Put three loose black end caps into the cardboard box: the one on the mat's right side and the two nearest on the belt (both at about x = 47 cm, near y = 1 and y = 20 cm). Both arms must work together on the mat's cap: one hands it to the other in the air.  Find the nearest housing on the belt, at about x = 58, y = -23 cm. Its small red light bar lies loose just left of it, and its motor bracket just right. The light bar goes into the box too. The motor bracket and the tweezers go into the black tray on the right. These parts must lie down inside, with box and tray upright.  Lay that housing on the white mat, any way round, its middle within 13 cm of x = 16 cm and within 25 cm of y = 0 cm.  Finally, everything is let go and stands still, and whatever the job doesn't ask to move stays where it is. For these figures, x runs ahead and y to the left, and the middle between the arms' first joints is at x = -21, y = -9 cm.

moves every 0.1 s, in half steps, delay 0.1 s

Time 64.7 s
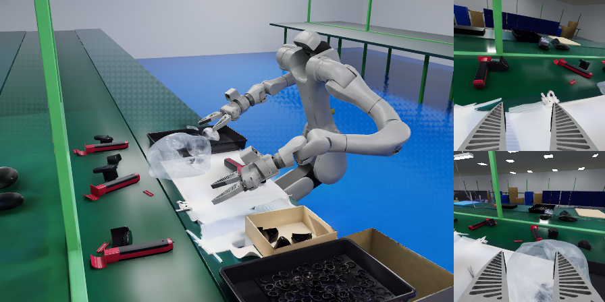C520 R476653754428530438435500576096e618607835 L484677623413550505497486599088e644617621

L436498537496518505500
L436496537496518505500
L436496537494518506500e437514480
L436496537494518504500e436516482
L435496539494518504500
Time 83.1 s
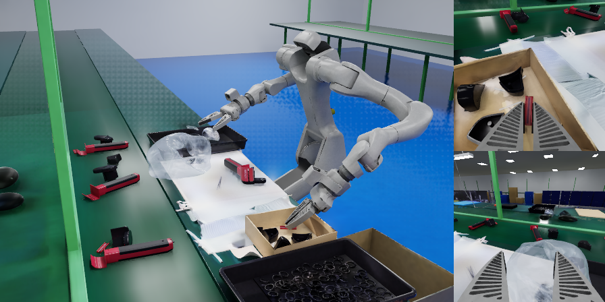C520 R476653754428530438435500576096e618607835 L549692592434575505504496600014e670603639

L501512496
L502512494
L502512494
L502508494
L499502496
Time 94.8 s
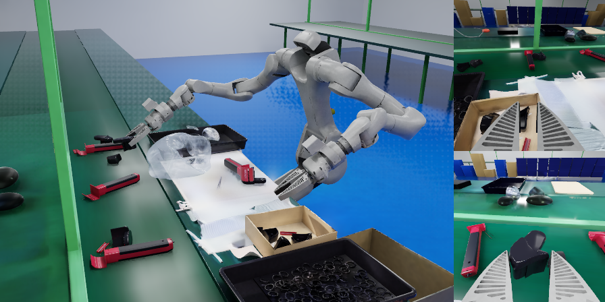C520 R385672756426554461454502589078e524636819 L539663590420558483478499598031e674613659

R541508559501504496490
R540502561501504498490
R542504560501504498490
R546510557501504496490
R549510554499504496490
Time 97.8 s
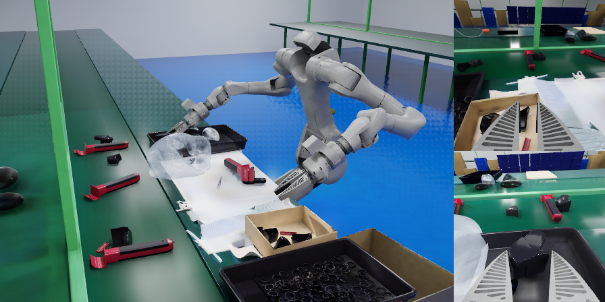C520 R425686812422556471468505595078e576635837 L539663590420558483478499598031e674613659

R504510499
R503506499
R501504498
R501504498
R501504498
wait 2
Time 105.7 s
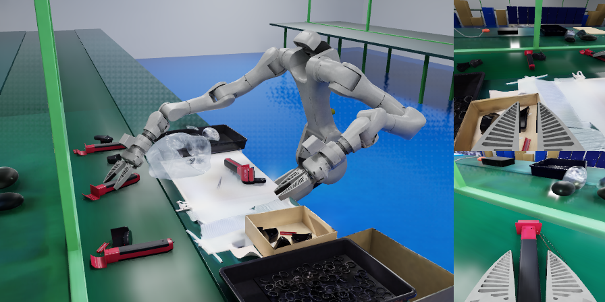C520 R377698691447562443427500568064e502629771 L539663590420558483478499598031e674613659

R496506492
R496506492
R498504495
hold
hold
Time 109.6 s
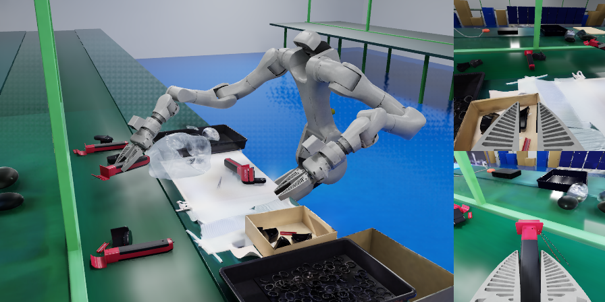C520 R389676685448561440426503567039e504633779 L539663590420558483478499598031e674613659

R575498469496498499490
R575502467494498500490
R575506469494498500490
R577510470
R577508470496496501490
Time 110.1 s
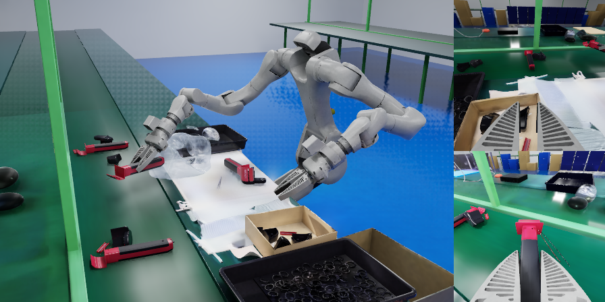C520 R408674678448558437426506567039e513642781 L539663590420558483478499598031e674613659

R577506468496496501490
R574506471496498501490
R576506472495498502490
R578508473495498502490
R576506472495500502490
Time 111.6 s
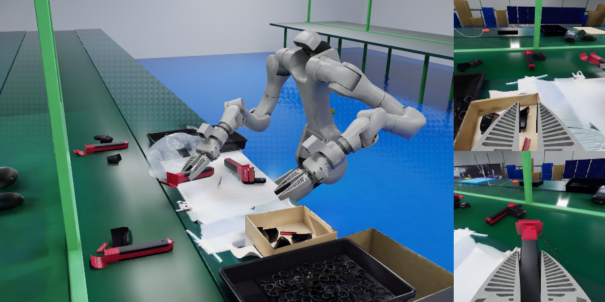C520 R460676662445551434425505566039e549659780 L539663590420558483478499598031e674613659

R579504481505500498490
R579506480505502498490
R579508480505502498490
R577514481506502496490
R573520481506502496490
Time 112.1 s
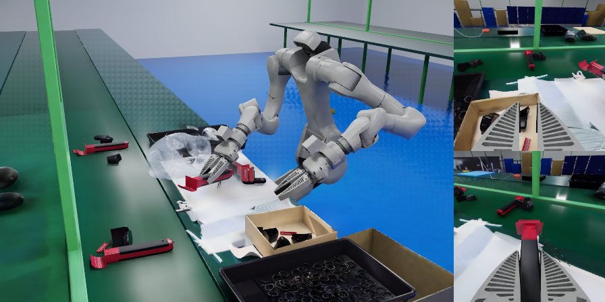C520 R477678659444554437427503568039e559660776 L539663590420558483478499598031e674613659

R545512486
R536520489505500498490e543496479
R536528489507502498490e550494478
R552532480504500495490
R530518487
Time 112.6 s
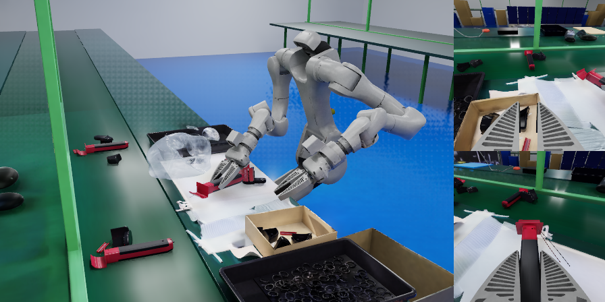C520 R489684656444559442428501569039e570659770 L539663590420558483478499598031e674613659

R513516492503500499490
R509518493e524494487
R509518493e527494489
R518520492501500496490
R511516493
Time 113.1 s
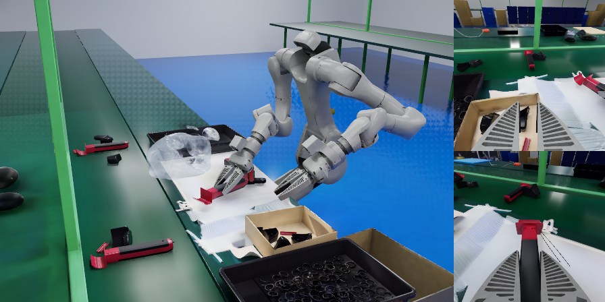C520 R491688655444560443428500570039e575658769 L539663590420558483478499598031e674613659

R509510493
R508508494
R508508494502500501490
R506510496e514496490
R506506494
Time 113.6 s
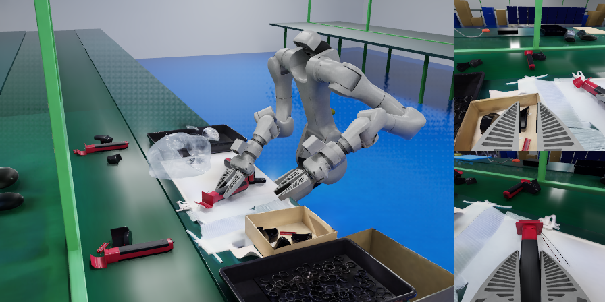C520 R492691654444561444429500571039e577658768 L539663590420558483478499598031e674613659

R510506495
R506502496
R503500497
R503498497
R503498497
R503498497
R503498497
R503498497
R503498497
hold
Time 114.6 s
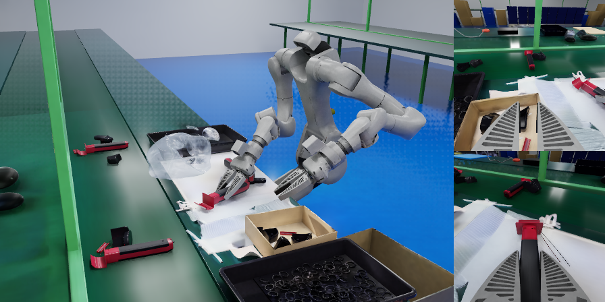C520 R493692654444562444429500570039e578658767 L539663590420558483478499598031e674613659

hold
hold
hold
R500500500501500498534
R500500500501500498534
R499502502500500500529
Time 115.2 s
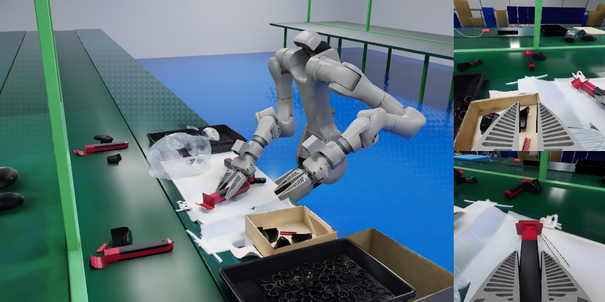C520 R493692653445562444429500570055e578657767 L539663590420558483478499598031e674613659

R497504503500500500506
hold
hold
hold
R491480507496492501500
R485458514491482501500
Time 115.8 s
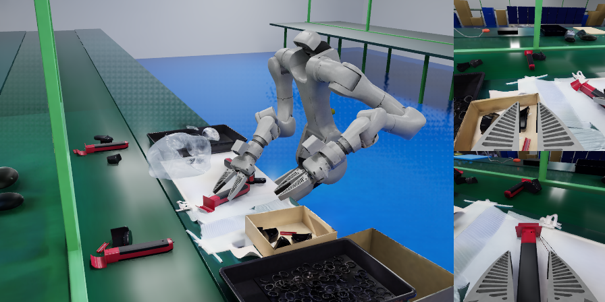C520 R493692653446562443428501569071e577658769 L539663590420558483478499598031e674613659

R481454536488474504500
R488462553489470507500
R493476568493470508500
R499482570495470507500e426486635
R500488572503472503500e429476617
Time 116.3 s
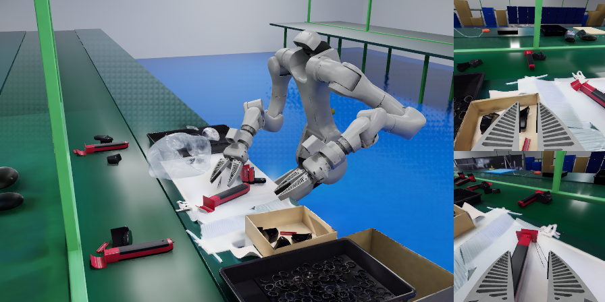C520 R492682663461554426414506550071e564659790 L539663590420558483478499598031e674613659

R497490573508474503500
R496492571509476503500
R498498571512478502500
R496502571515480501500
R493506572516480502500
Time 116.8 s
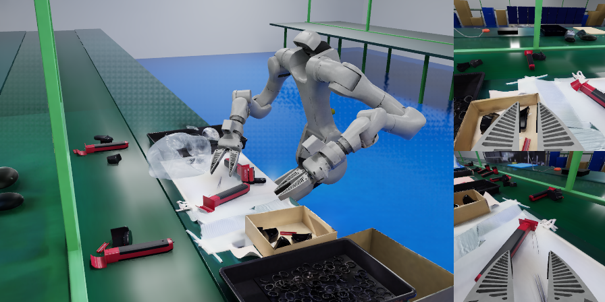C520 R492680680477559422405504531071e549652812 L539663590420558483478499598031e674613659

R493504544510488501500e453456549
R493506538510492501500e458454547
R492506542510490501500
R488506545510490501500
R491504526506494502500
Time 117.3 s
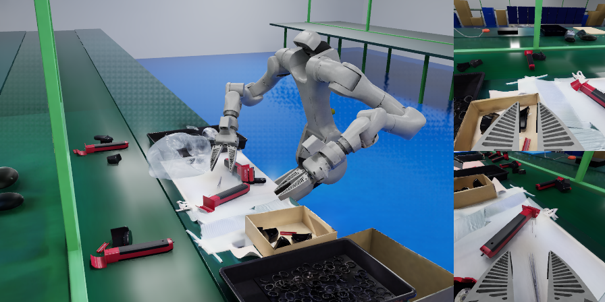C520 R493682691486566426402502520071e539641823 L539663590420558483478499598031e674613659

R495502520504494501500
R494500521506494502500
R490502522506496502500
R493502519506496500500e481470519
R495500515e481470519
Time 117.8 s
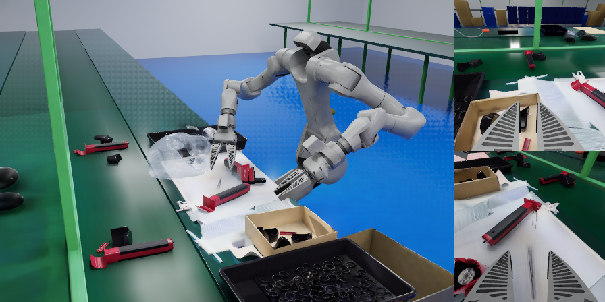C520 R493683696491569429401502515071e536636828 L539663590420558483478499598031e674613659

R491500514
R494502511504498501500
R500502511
R499502510504496501500
R499502508
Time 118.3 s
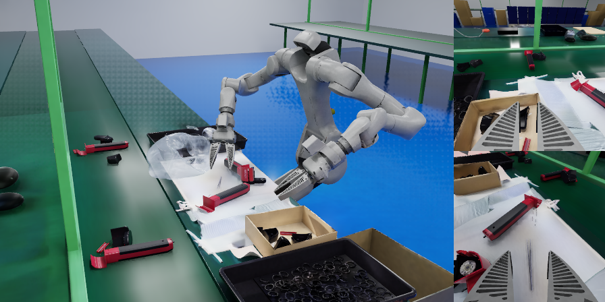C520 R492683699491571430401501513071e533632830 L539663590420558483478499598031e674613659

R497500503
Re495490507
Re496490505
hold
hold
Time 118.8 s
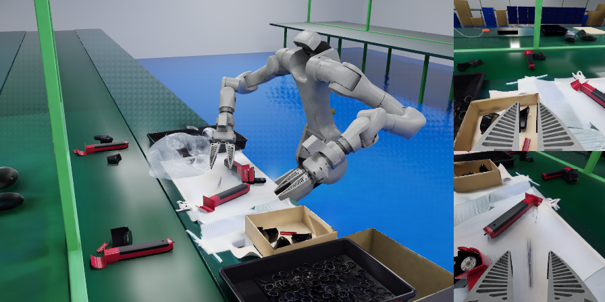C520 R493683700492572431401500512071e533630831 L539663590420558483478499598031e674613659

hold
R498520499503498499460
R498538499505496498460
R494524498504496499474
R493514489
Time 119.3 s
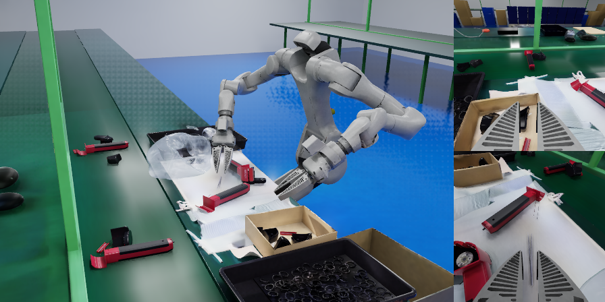C520 R493688700494574433401501510027e532630830 L539663590420558483478499598031e674613659

R496522488
R498524487
R498516487
R498512489
R500510489
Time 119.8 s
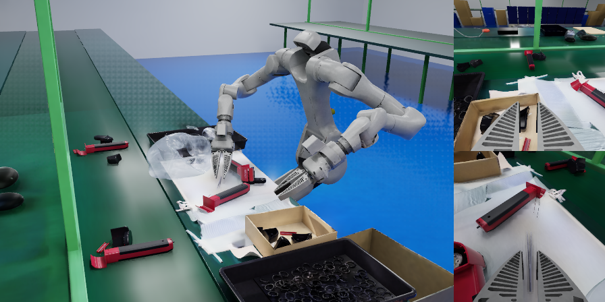C520 R492693698494574433400501510026e531633828 L539663590420558483478499598031e674613659

R501506492
R500506494
R498508495
R498508493
R498506493
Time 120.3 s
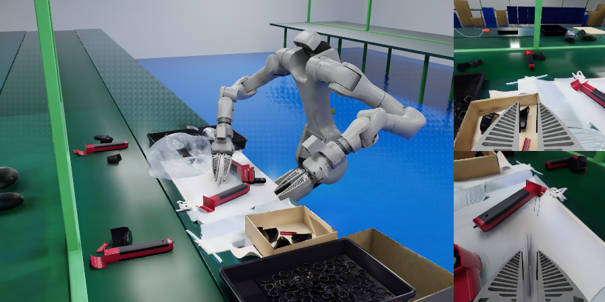C520 R492696697494574433400501510026e532634827 L539663590420558483478499598031e674613659

R500504494
hold
hold
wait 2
R500500500498500499495
R500500500500500500495
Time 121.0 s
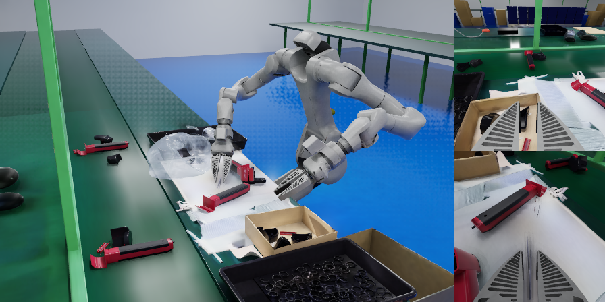C520 R492696695494574433400501509026e532635826 L539663590420558483478499598031e674613659

R501502503501500498492
R501502503500500500492
R500500500500500500492
R500500500500500500493
R500500500500500500494
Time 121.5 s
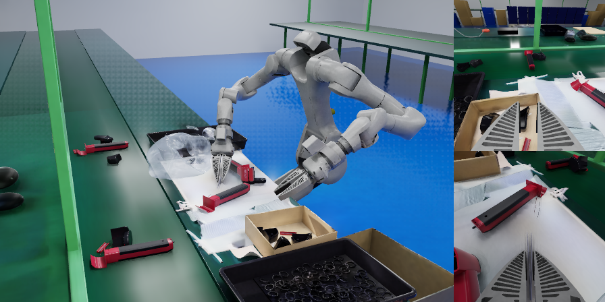C520 R492697696495574433400501509011e532635826 L539663590420558483478499598031e674613659

R500500500500500500495
R500500500500500500495
R500500500500500500495
R500500500500500500495
R500500500500500500506
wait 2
R501482504
R501462509
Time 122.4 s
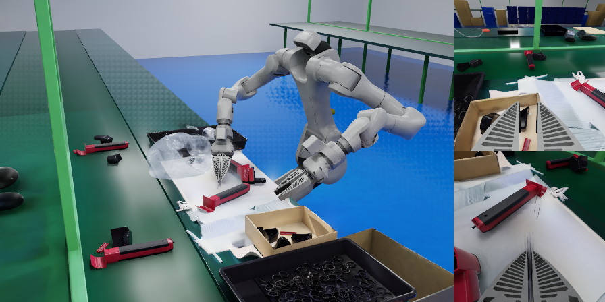C520 R492696696495574433400501509005e531635826 L539663590420558483478499598031e674613659

R500440519
R504430525
R504460518
R506494508
R503504503
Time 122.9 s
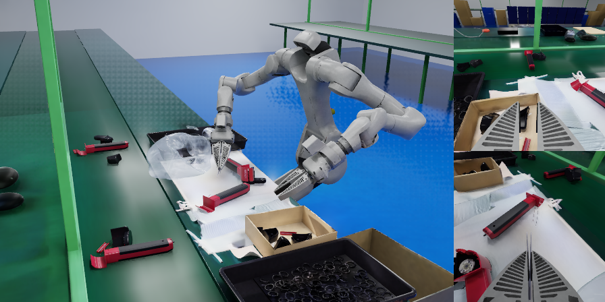C520 R492683699494573432400501509005e529631828 L539663590420558483478499598031e674613659

R503502503
hold
hold
hold
hold
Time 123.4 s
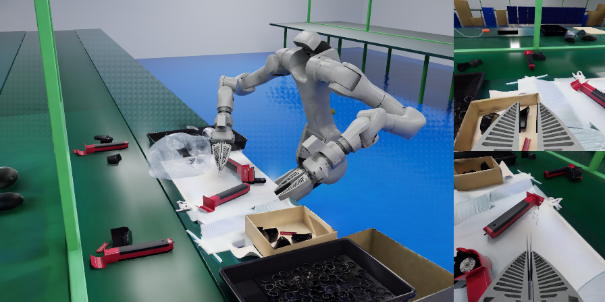C520 R492684699494574433400501509005e529631828 L539663590420558483478499598031e674613659

R498490518499502497500
R494482536
R498484554499502497500
R502488566499502496500
R511502576500502494500
R517514578501502492500e581496535
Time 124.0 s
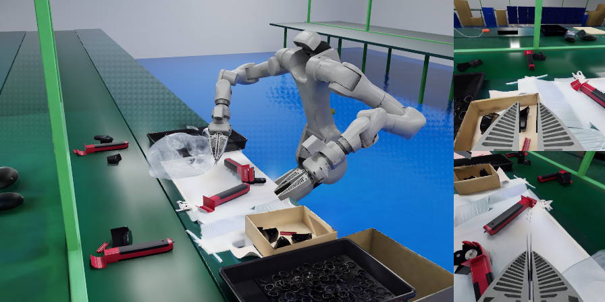C520 R488676709492571430401501512005e535620839 L539663590420558483478499598031e674613659

R526524582502504488500e594530521
R525518579498506487500
R520514575499506491500
R516514574498506493500
R514508573498506495500
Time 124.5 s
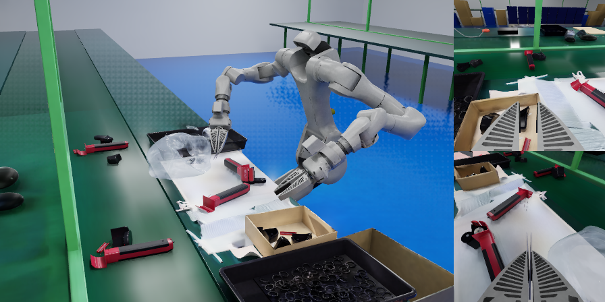C520 R489676729493572431401504515005e555620845 L539663590420558483478499598031e674613659

R512506572497508497500
R511504572497508497500
R508502573497508497500
R505500574498508499500
R505498574497508501500
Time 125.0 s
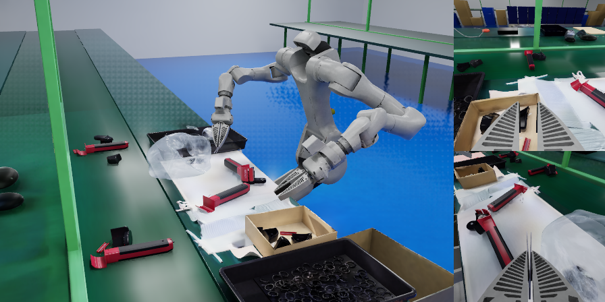C520 R490675747489570430402505520005e573620847 L539663590420558483478499598031e674613659

R505496574497508501500
R505496576498510499500
R503496575500510500500
R503496575499510502500
R503496575499510502500
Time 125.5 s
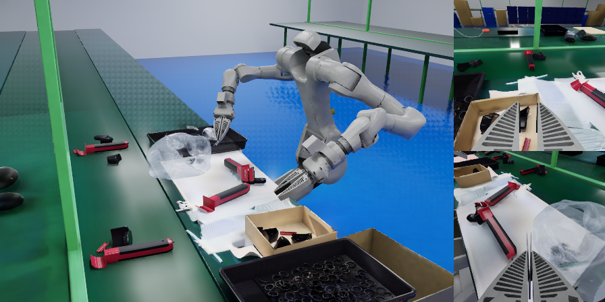C520 R490673765483569430404504527005e588617846 L539663590420558483478499598031e674613659

R502496577499510502500
R502498577502510501500e537468503
R502500577502510501500e533460508
R503508575503510499500
R503510575503510499500
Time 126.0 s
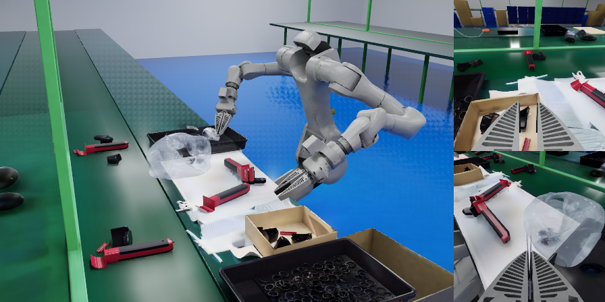C520 R490672782477569432406502534005e597612846 L539663590420558483478499598031e674613659

R498518571502510501500
R493528572504510501500e513474505
R491542561503508499500e503474510
R492554552503508497500
R487556536503506499500
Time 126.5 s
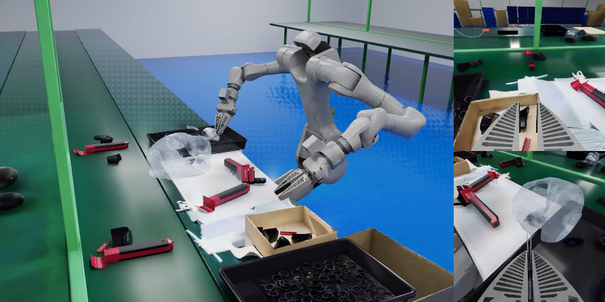C520 R488678800471571436409502542005e600608846 L539663590420558483478499598031e674613659

R486550522
R485540514501502503500e485500505
R488522509e491492507
R497520503
R496524501
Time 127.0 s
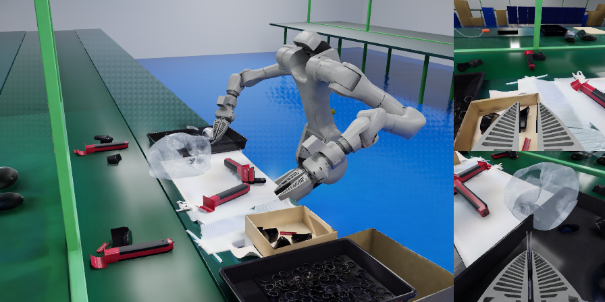C520 R486688805469572438411501545005e598609847 L539663590420558483478499598031e674613659

R493522502
R490518503502502501500
R493516502
R496514501
R496512501
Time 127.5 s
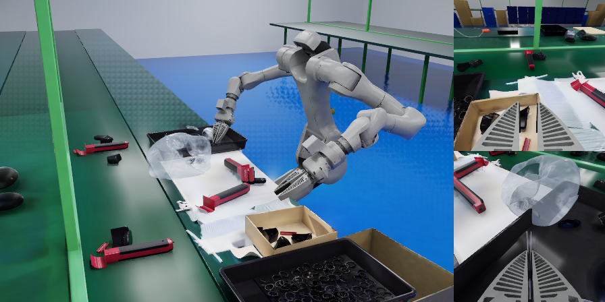C520 R485692806469572438411501546005e596610847 L539663590420558483478499598031e674613659

R494512500
R494512500
R496510501
R496506499
R498504499
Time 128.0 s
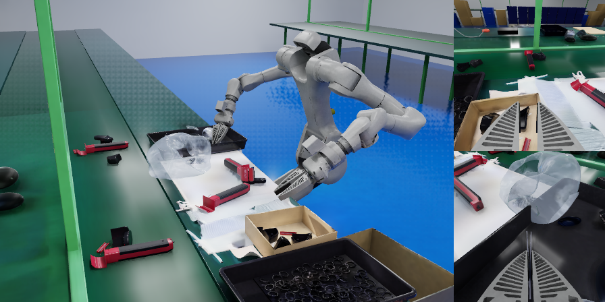C520 R484694806469572438411501546005e596611847 L539663590420558483478499598031e674613659

hold
hold
R498502499500500500528
R498502499500500500528
R498502499500500500518
hold
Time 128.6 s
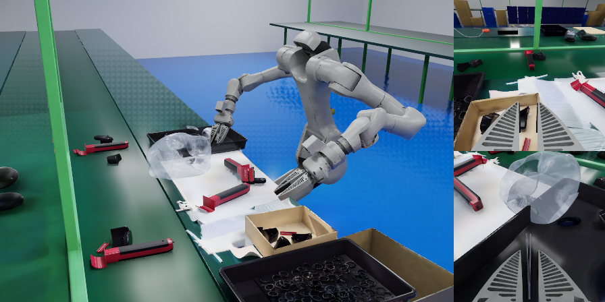C520 R484695806469572438411501546030e595611847 L539663590420558483478499598031e674613659

hold
hold
hold
R503470503
R506442506
R515416512
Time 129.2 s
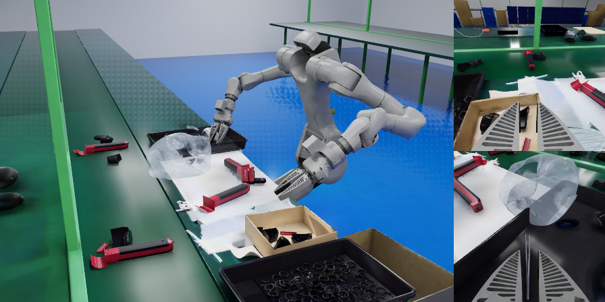C520 R483691806469572438411500546031e596610847 L539663590420558483478499598031e674613659

R520408516
R520406520500502500500
R520406520e524444509
R515444512e514456507
R515488505
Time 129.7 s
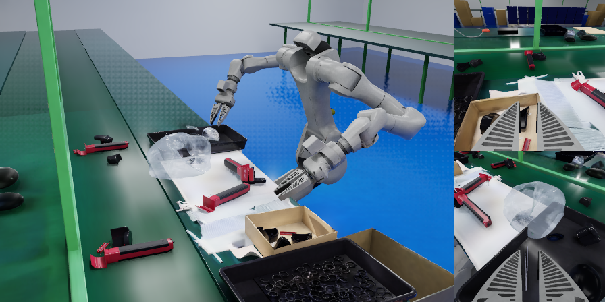C520 R485668810467572439412499547031e600601849 L539663590420558483478499598031e674613659

R508500501
R504498499
R504498499
R504498499
hold
hold
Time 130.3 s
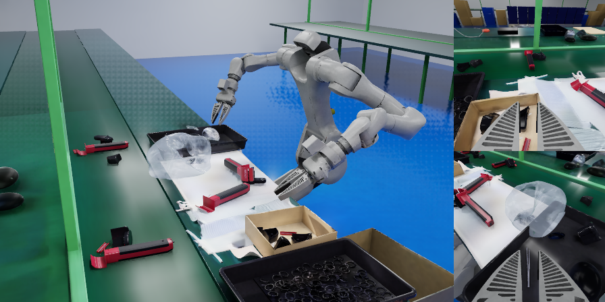C520 R486667811468572439412500547031e601599849 L539663590420558483478499598031e674613659

hold
hold
hold
hold
hold
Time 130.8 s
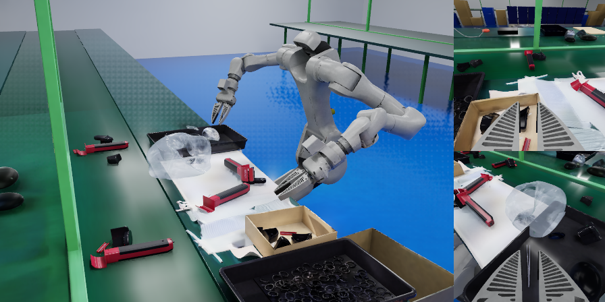C520 R486667811468572439412500547031e601599849 L539663590420558483478499598031e674613659

hold
hold
hold
hold
hold
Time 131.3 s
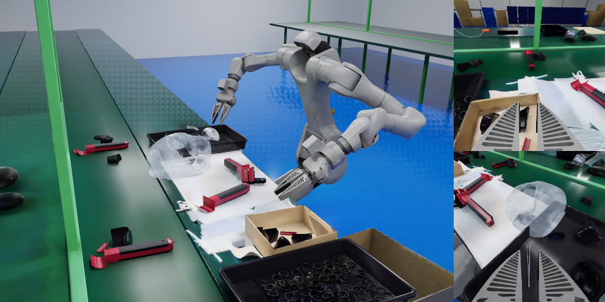C520 R486667811468572439412500547031e601599849 L539663590420558483478499598031e674613659

done
